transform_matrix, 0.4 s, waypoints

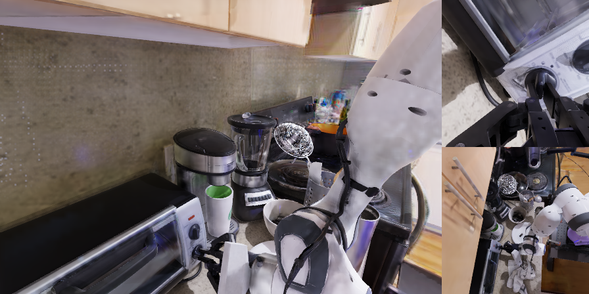R 582 213 78, 93 4 -35, 32 -55 77, 11. Camera 281 488 524, 63 -69 -36, -74 -68 1
matrix: 0.163 0.316 0.935 0.582 0.833 -0.552 0.041 0.213 0.529 0.772 -0.353 0.078; gripper: 0.011

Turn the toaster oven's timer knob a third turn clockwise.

matrix: 0.336 0.086 0.938 0.598 0.122 -0.991 0.047 0.216 0.934 0.098 -0.344 0.075; gripper: 0.000
